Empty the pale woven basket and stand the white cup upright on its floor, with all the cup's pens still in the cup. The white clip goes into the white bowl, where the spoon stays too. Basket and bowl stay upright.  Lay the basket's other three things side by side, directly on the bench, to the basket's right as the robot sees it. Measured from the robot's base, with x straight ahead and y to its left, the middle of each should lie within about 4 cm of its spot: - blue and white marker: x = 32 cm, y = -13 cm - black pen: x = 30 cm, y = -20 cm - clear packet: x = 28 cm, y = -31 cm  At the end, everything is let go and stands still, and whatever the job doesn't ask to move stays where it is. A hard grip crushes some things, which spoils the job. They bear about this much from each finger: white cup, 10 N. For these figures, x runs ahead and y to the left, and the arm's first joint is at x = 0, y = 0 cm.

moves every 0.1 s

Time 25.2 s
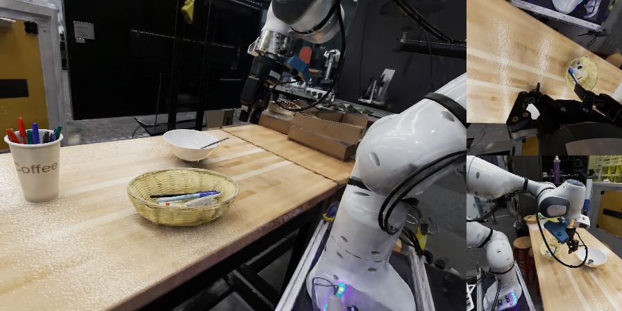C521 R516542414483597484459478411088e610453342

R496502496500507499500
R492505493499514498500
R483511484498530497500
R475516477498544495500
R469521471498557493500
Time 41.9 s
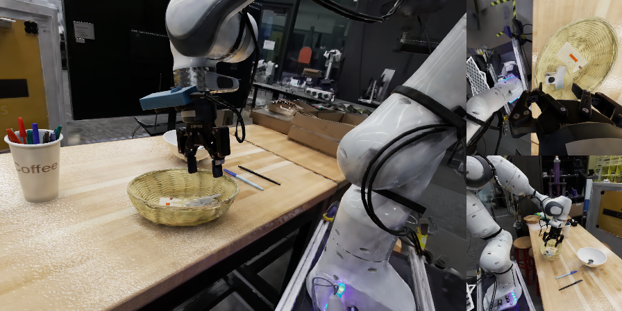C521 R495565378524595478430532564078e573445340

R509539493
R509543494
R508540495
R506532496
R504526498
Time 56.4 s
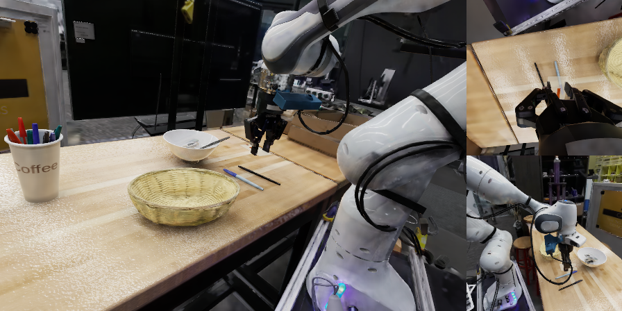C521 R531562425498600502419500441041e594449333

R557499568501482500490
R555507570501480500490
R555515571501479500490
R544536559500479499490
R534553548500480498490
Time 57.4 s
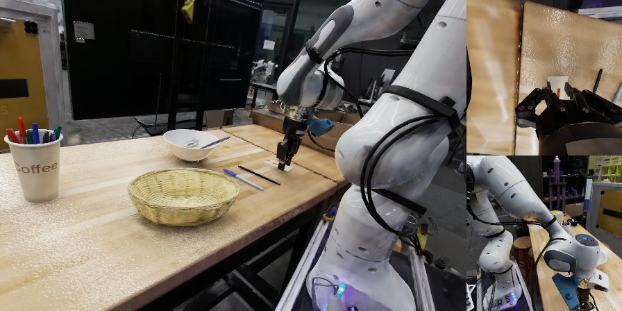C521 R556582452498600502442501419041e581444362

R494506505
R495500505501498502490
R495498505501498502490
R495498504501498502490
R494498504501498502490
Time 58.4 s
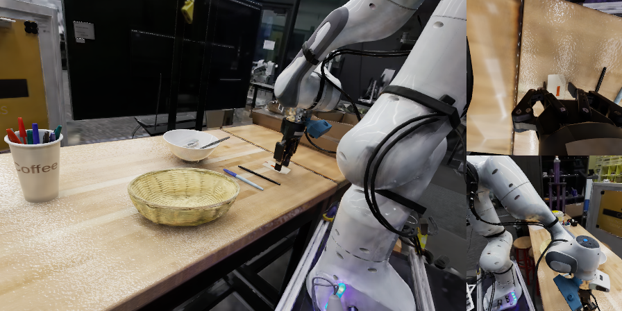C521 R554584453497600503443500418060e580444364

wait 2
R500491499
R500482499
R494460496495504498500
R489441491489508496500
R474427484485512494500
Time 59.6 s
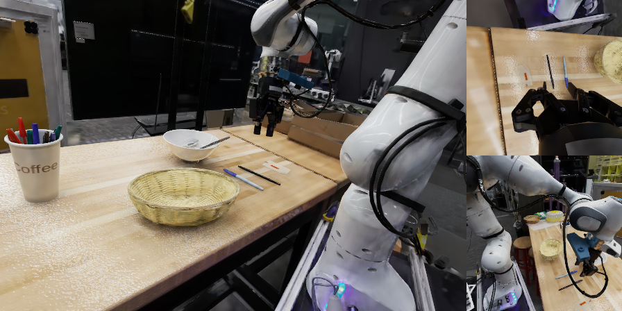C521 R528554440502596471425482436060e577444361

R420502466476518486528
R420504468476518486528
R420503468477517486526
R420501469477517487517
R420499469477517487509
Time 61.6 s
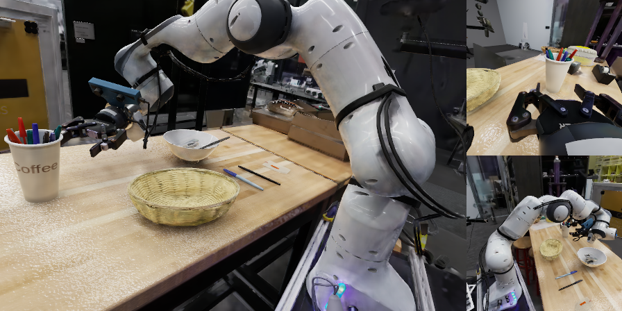C521 R417565388478526406402496522088e517485396

R493498505498502495500
R496495504499501496500
R498495503499501496500
R499497502498501496500
R500498501498501496500
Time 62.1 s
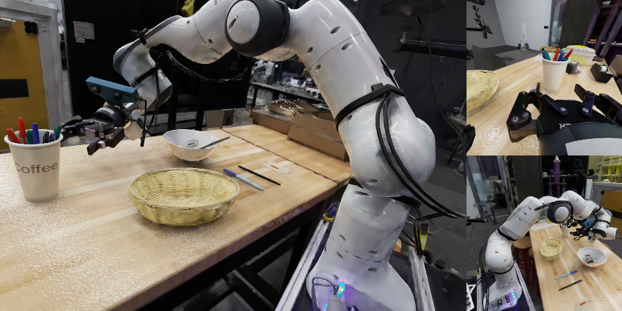C521 R415564388478526406403499523088e517486396

hold
hold
hold
hold
hold
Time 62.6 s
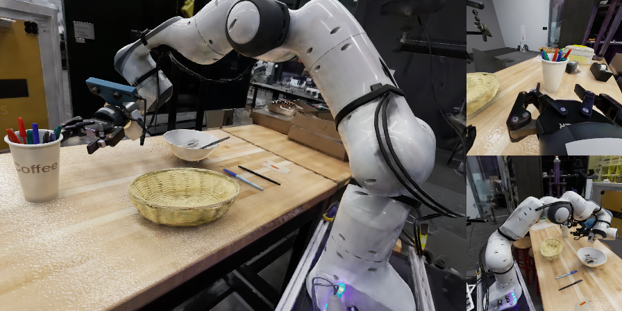C521 R415564389477525406403501524088e517486397

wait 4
R501502494
R499504488
R498506481
R496508475
R493509464
R490508455
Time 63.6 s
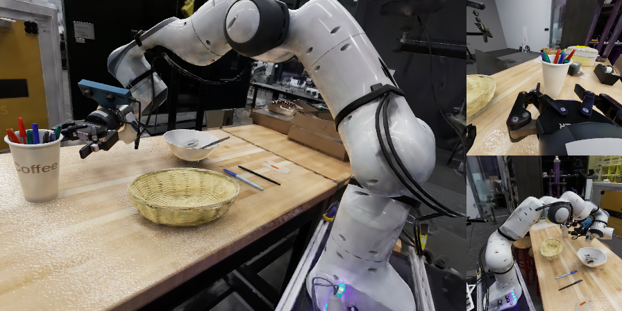C521 R413565381480524405402501521088e516486395

R490505452
R491501453
R494498463502503501500
R497496472502503501500
R500496485502504501500
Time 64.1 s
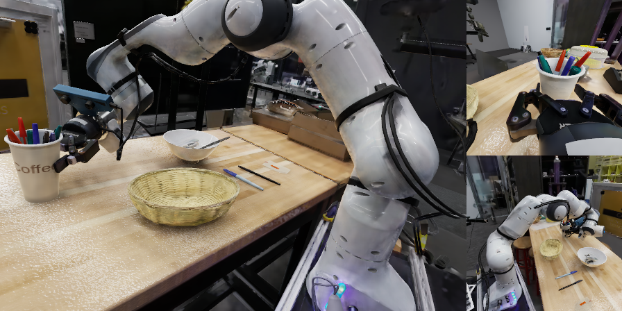C521 R409566367482525405402502519088e514485390

R502497493502504501500
R503497497501504501500
R503498498501504501500
R503498498501504501500
R503498498501503502500
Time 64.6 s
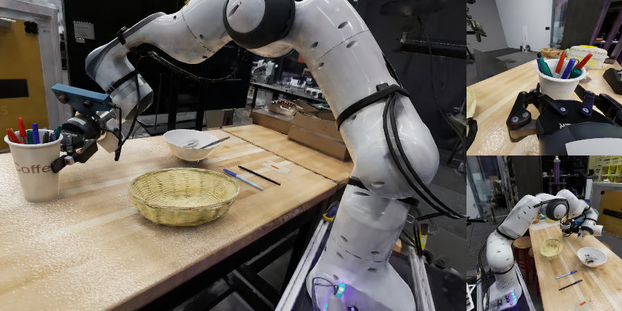C521 R409566366480525405402501521088e514483390

R504498498501502501493
R505500498501502501493
R504502498501501500494
R502503499
R501503498
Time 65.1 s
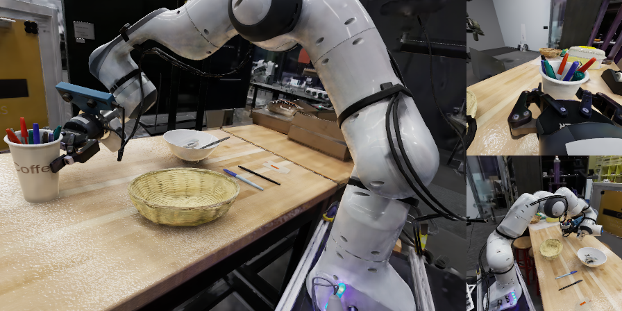C521 R410565366478526406403500523081e516480389

R499502499
R498501499
hold
hold
hold
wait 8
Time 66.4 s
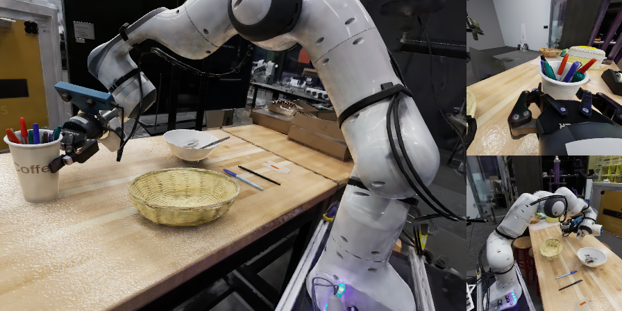C521 R410565365478526406403500523081e516480388

R500502500
R500496500
R500491500
R500483500
R501477500
R504469499
R507463499
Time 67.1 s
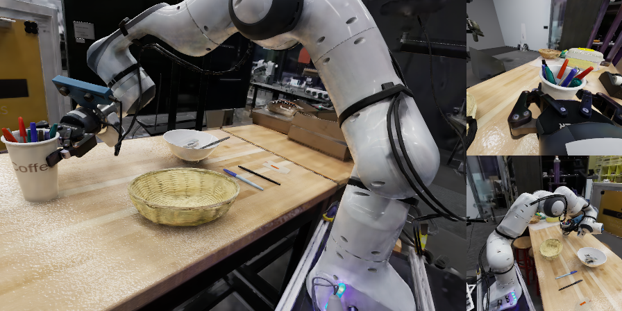C521 R409561366478527406403499523081e517479388

R513451499
R520441499
R537436499
R553435500
R571450500
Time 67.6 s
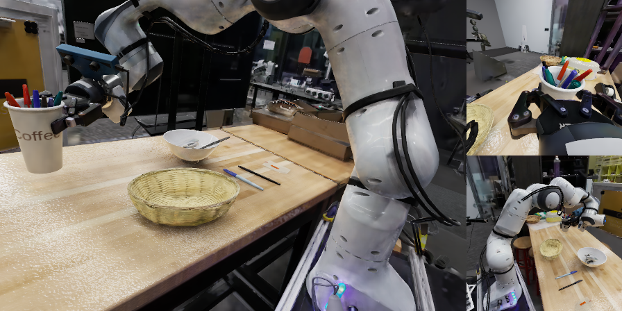C521 R412545366478526406402499522081e522471385

R584464499
R592480497
R596490495
R597495493
R596496492
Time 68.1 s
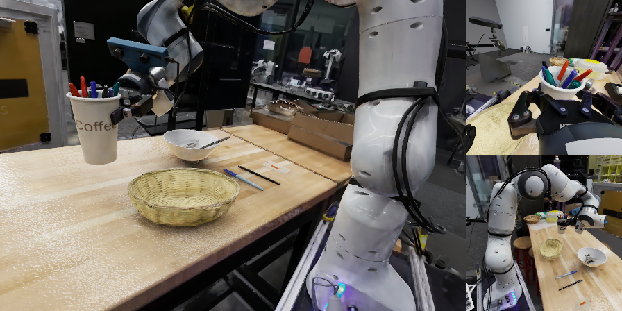C521 R441537370479526406403501522081e540456379

R595495491
R594494491
R593495491
R591496490
R577511490
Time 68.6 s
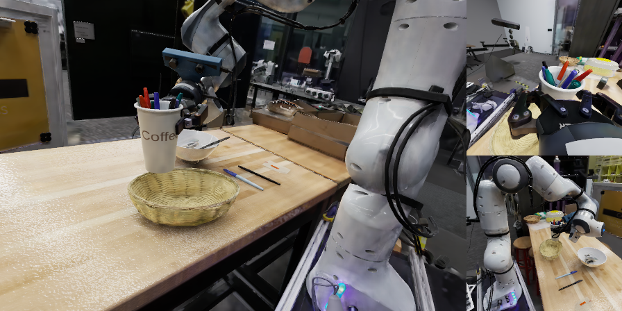C521 R471538372478526406403502523081e555449373

R562525489
R541538488
R526547489
R515543491
R510536493
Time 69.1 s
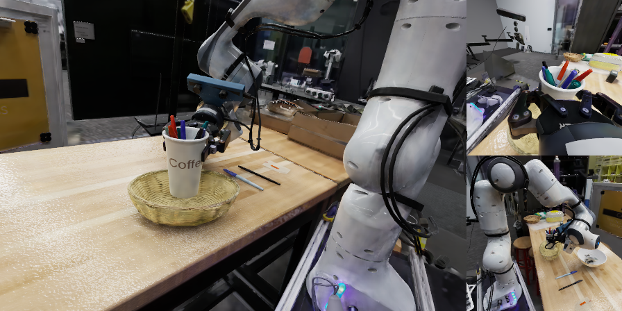C521 R482550370477526406403501524081e557448374

R508523494
R506512495
R506504495
R505501495
R505500495
R505500495
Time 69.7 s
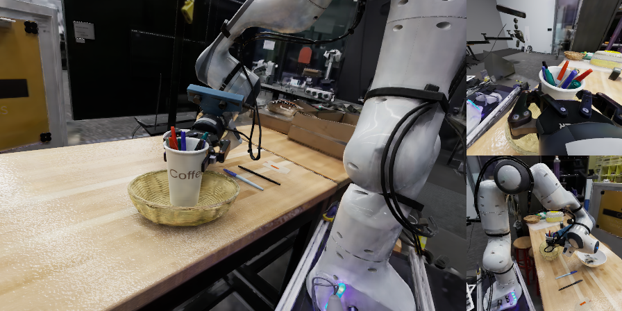C521 R483555370477525406403501524081e554449376

R505500496
R504500496
R504499498
R503498499
R503498500
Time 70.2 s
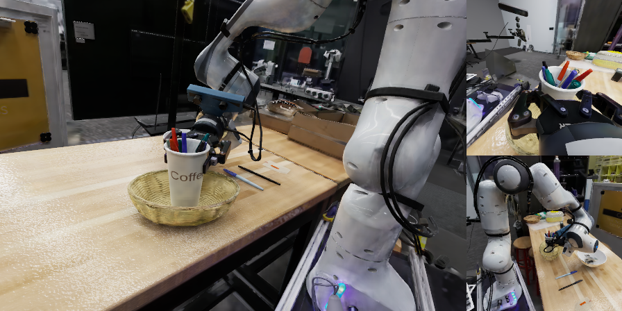C521 R484555369479526406402500522081e554449376

R502499500
hold
hold
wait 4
R498505500
R497509501
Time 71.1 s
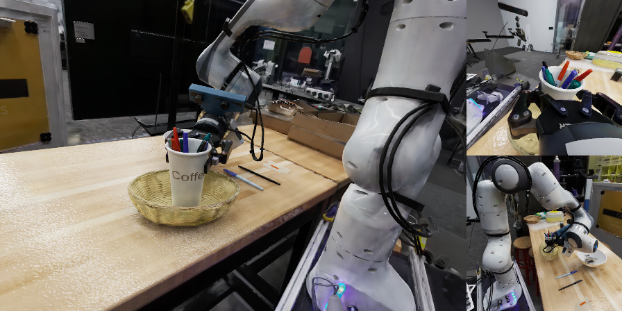C521 R484555369478527406403500523081e555449375

R497514500
R498518500
R500520500
R502520500
R501515500
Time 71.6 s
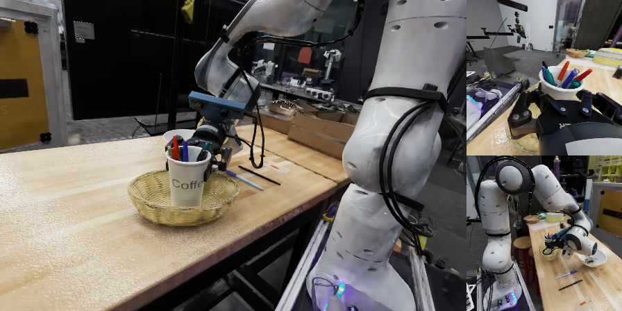C521 R485560369478527406403500523081e553450377

R500510500
R499507501
R499506502
R498505502499500500507
R498504502499500500507
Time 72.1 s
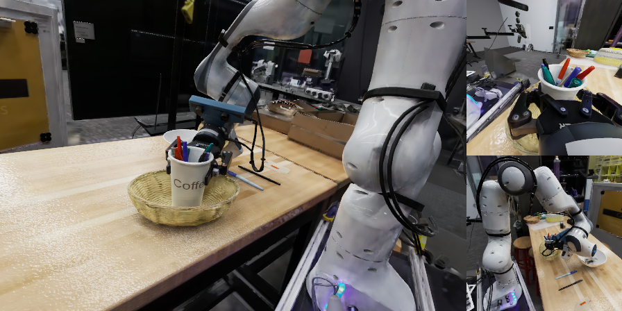C521 R485561368478526406403500522085e552451378

R498502502499500500506
R498500502
R498499502
R498498502
R499498501
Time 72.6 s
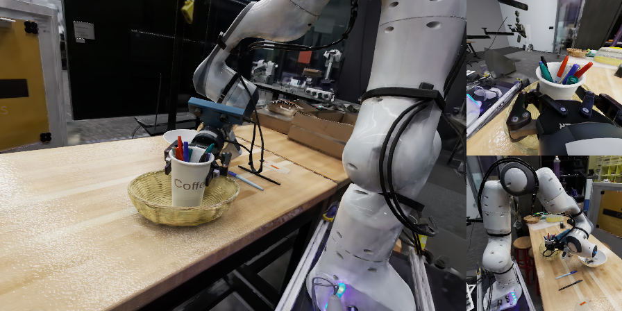C521 R485562369478526406403500522088e551451379

R500498500
R500498499
R500498499
R500498499
R500498499
R500498499
R500498499
hold
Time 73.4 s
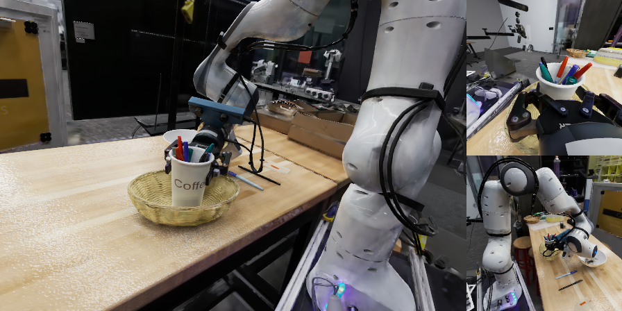C521 R485562369478526406403500522088e551451379

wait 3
R503498505
R507497511
R510493522
R514491531
R516486540
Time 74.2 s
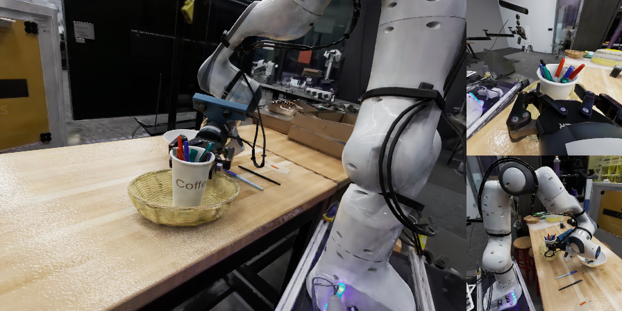C521 R486559374477525406403499524088e552451380

R517482545
R516477549
R516474550
R513478541500498497500
R511483533501498497500
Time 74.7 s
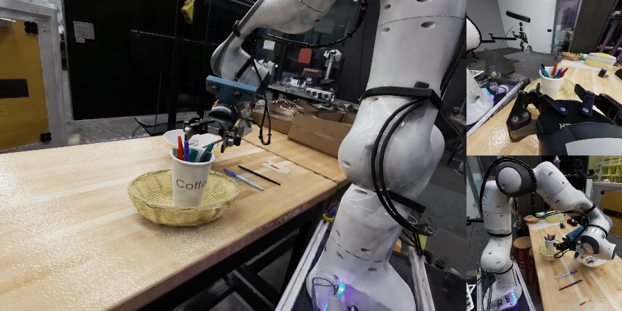C521 R490550390476525406403498524088e554452383

R508492519500498497500
R507499510500498497500
R506503504500498497500
R506504502500498497500
R506503502500498497500
